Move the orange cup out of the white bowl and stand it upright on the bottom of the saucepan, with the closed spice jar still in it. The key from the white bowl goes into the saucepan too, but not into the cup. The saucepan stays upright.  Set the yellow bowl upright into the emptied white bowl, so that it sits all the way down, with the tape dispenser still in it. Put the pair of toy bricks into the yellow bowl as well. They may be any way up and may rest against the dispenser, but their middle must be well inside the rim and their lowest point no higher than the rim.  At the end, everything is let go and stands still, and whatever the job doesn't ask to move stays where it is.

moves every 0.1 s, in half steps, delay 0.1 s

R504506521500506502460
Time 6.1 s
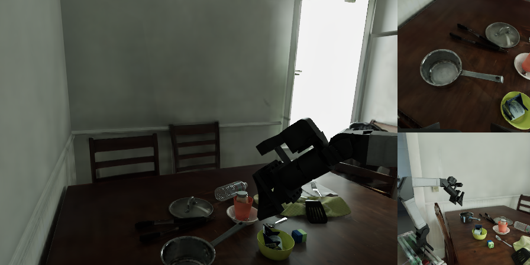C513 R548583397445568547563498577074

R510514541498514502460
R522530581496526504460
R531550612490536501482
R534570634486544503500
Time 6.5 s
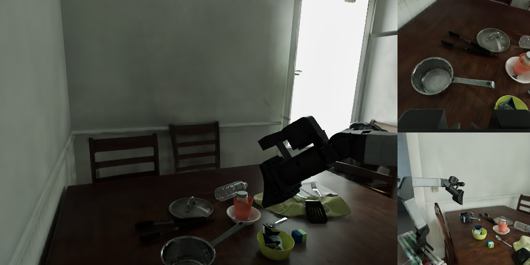C513 R549582406446564555570498571017

R536576640481548504500
R535572642483550506500
R535566646485550508500
R537566647485552510500
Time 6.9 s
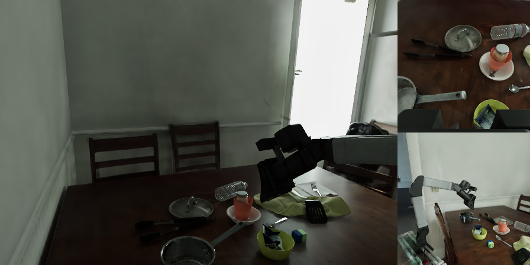C513 R555592431460566563586503551019

R541568649485554508500
R543570649487556509500
R543572649487558509500
R539568631489552509500
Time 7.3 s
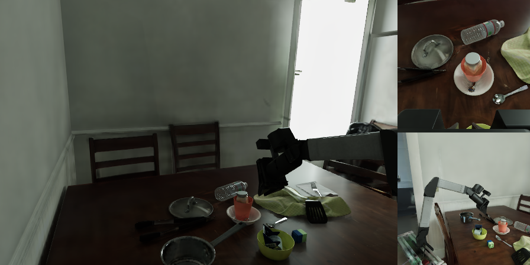C513 R560599456474567569596510527019

R538564613487548507500
R532556578487538505500
R524550557490530503500
R519542528492520501500
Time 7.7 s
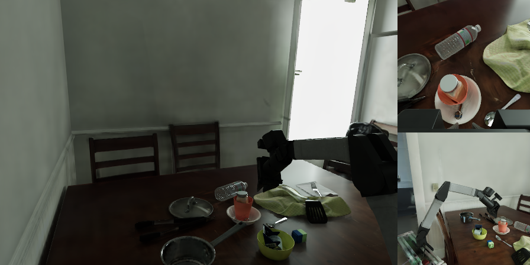C513 R564604474486568572599514506019

R515540514492512499500
R514540503492508499500
R514540503492508499500
R514542501490506497500
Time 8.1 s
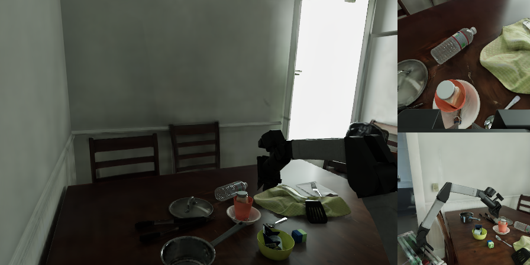C513 R564604477488568572599515502019

R514542501490506497500
R512536501492506497500
R508524499494504499500
R502510498
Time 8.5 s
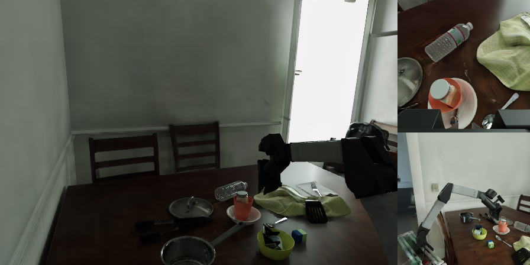C513 R566609477490570571599515499019

R500504498
R500504498
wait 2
R497508512
R495512526
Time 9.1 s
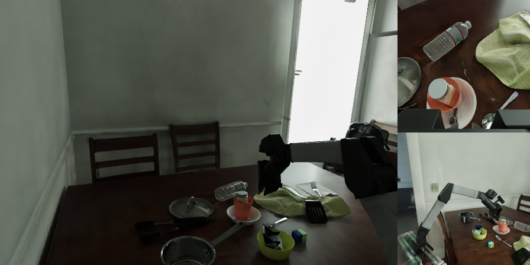C513 R566609477491571570599515498019

R494516540
R493514544
R489518543
R486526541
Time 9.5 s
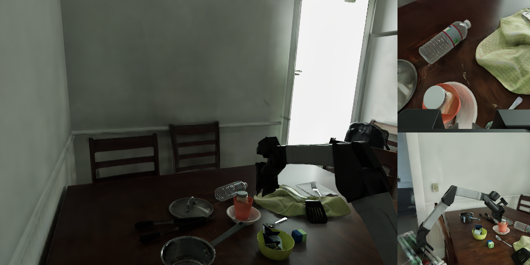C513 R565613483492571570599514497019

R484536535
R485542533
R485538531
R485528531
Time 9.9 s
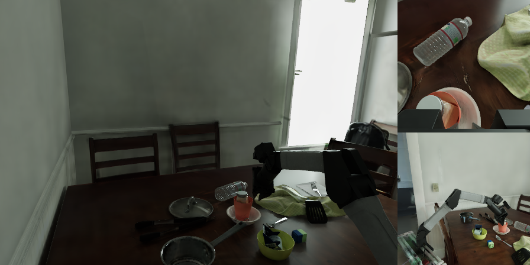C513 R564621488492572569599514497019

R485524529
R488532523
R488518515
R491508509
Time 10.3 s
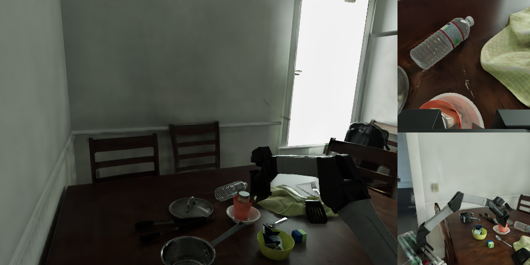C513 R563624492492571570599515497019

R494510503
R494510503
R494512501
R494510501
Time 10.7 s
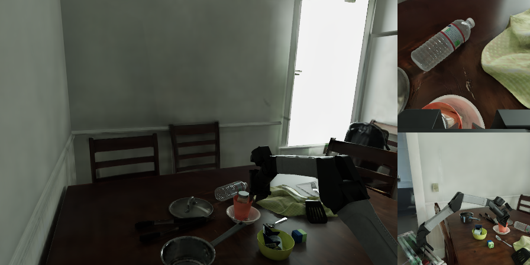C513 R562624493492571570599515497019

R496510500
R496510500
R498512498
R498510498
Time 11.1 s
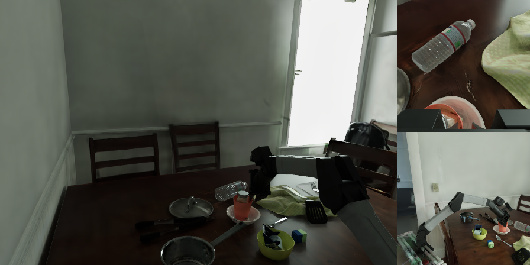C513 R562624493491570571599515497019

R498512496
R500512496
R500510496
R500510496498498498480
R500510496498500498480
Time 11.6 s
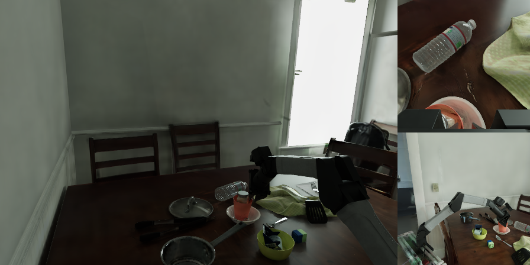C513 R562624494490570571599515498012

R502510496498500498495
R502510496
R502510496
R502510496
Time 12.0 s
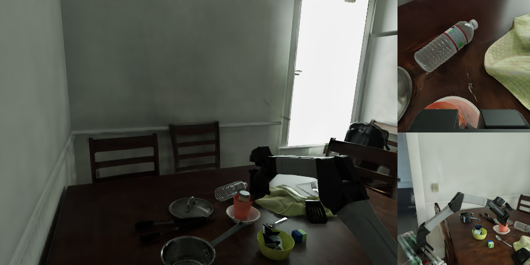C513 R561624494490570571599515499002

R502510496
R502510496
R502510496
R502510496
R502508496
R502508496
R500508496
R500508496
R500508496
R502508496
R502508496
R502508496
R500508496
R500486496500500500498
R500466496504500502498
R502424496512500505498
R500382496519500508498
R498348498523500508498
R496316504531500511498
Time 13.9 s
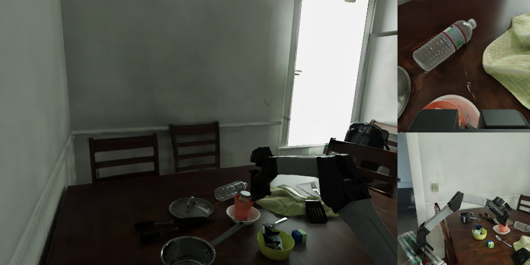C513 R562624492491570571599515498002

R495304510535500514498
R495296514537500514498
R492308515535500514498
R492320515535500514498
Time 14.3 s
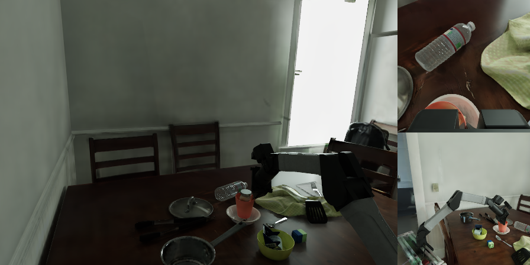C513 R563620491491570571599514498002

R492324519535500514498
R490324521535500516498
R490324521535500516498
R490322521537500516498
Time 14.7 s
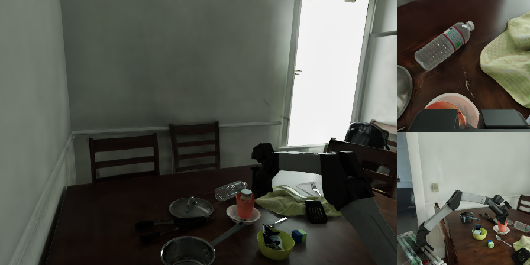C513 R563620491491570571599514498002

R490328519535498514498
R490346515531498513498
R493382511523498510498
R496434504513500507498
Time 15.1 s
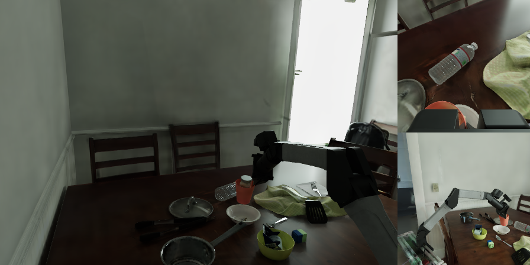C513 R562603493489561579598519500002

R498486498
R498522496
R500534496492500497498
R500532496492500497498
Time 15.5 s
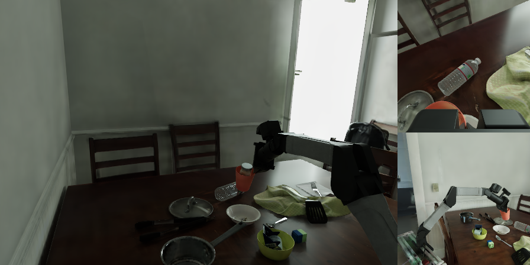C513 R562594494487555583598521501002

R500532496492500497498
R500530496494500497498
R500528498
R502526498
R500514502
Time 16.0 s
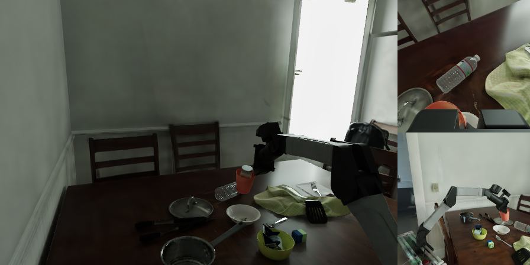C513 R562597494487557581598520501002

R500510502
R500510502
R500510502
R500510500
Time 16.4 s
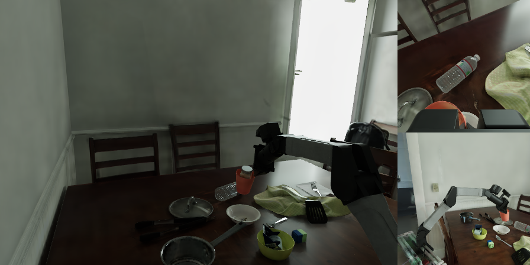C513 R562597494487557581598520501002

R500508502
R500508502
R500506502
hold
hold
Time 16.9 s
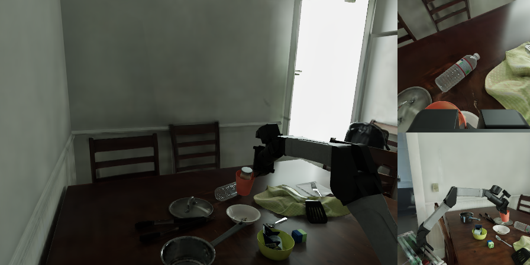C513 R562598494488558581598520501002

R500494500
R500494500
R500494500
R500494500
R500494500
R500496500
R500494500
R497482494502498502498
R493468487506496503498
R474466461504486500498
R457466433500476498498
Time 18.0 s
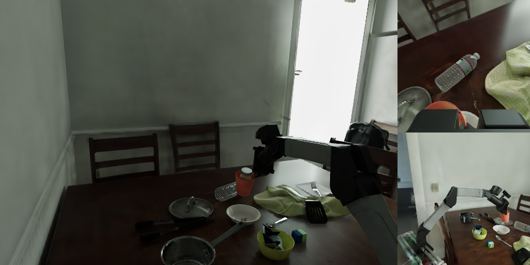C513 R562600494488558581598520501002

R428452398500462498498
R404434377506452501498
R393428366506446501498
R394436362504444500498
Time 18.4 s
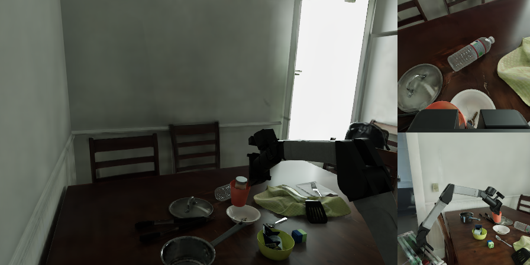C513 R553602479477563574597517516002

R398448363502444498498
R404462361500444496498
R408468360498446496498
R411470356498446496498
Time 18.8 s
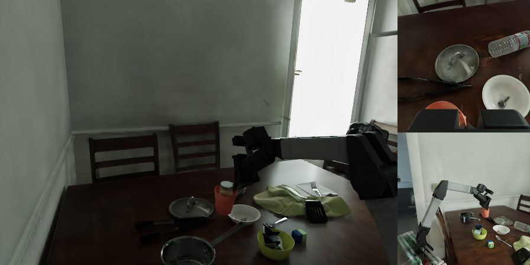C513 R535598458458565564589516543002

R411468356498446498498
R411466356498444498498
R414466360498446498498
R416466362498448498498
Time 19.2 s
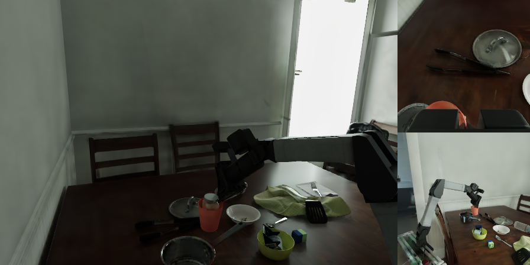C513 R520599436445569547575515565002

R428462382500454502498
R434454401502460504498
R451448434503470506498
R460450456505478509498
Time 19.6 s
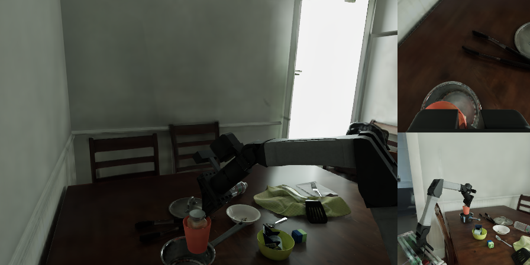C513 R509600417439573530558515580002

R474460477505486509498
R487472487504492504498
R491474491502494504498
R493474493502494504498
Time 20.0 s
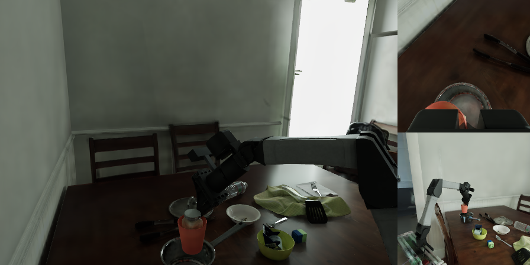C513 R506597413437573527553515583002

R491474493503496506498
R491476493501496506498
R493478493502496504498
R492478495502496504498
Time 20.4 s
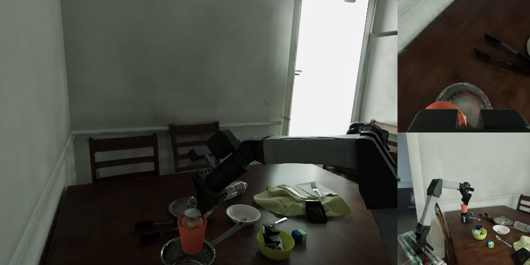C513 R505596413436572527552515584002

R496486498
R500494498
hold
hold
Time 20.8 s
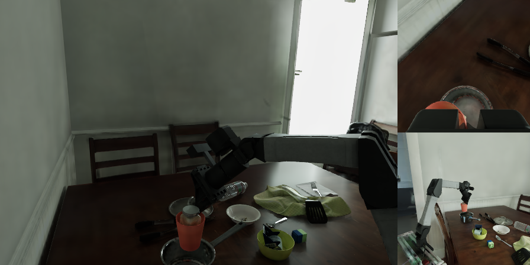C513 R504594413435571526551516585002

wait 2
R494514503
R487532507
R477558512
R474590513
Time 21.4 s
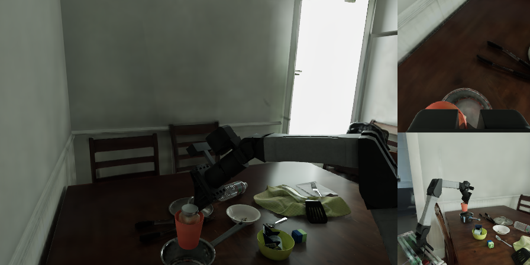C513 R503593414432568528550515585002

R479626512493500489498
R485652508490500485498
R489654507490502485498
R491640507489502487498
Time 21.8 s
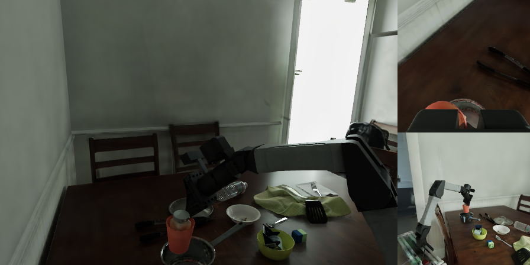C513 R497602417430566529549515586002

R496618504491502487498
R500606502491502489498
R504596498493500489498
R506594497493500489498
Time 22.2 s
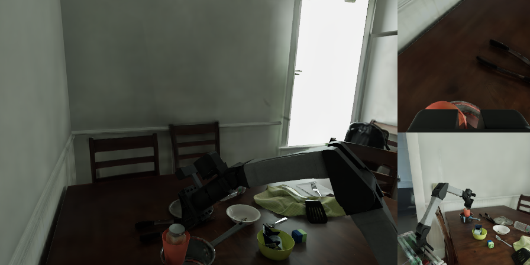C513 R494613419431567528550515586002

R511584493491500489498
R513574493491502489498
R513566491491502489498
R513560491493502491498
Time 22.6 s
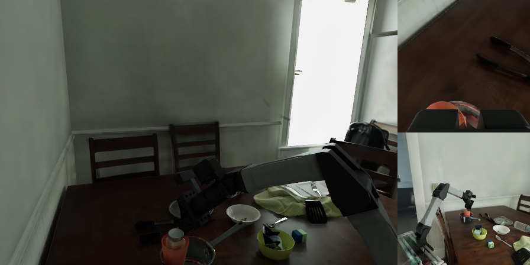C513 R494616420431567528549515586002

R513560491493502491498
R513560491493502491498
R511552493493502491498
R509534495495502493498
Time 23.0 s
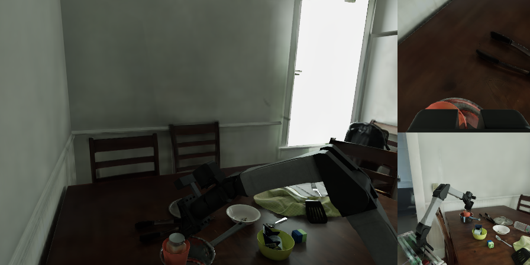C513 R495621419433569527550515586002

R504514498
R502504498
R502504498
R502504500
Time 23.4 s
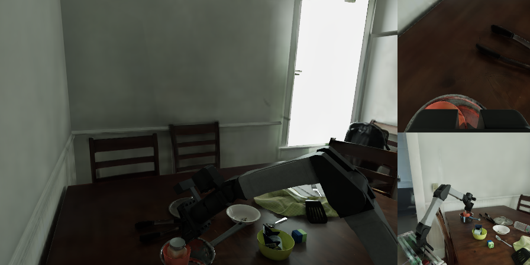C513 R495623419434570526550515585002

R502504500
R502504500
R502504500
R502504500
R502504500
R502504500
R502504500
R502504500500500498514
R502504500500500498510
R502504500500500498509
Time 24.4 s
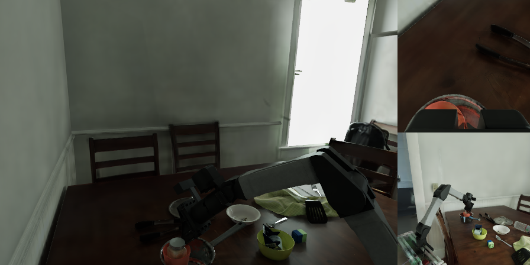C513 R495623419434570527551516585009

hold
hold
hold
hold
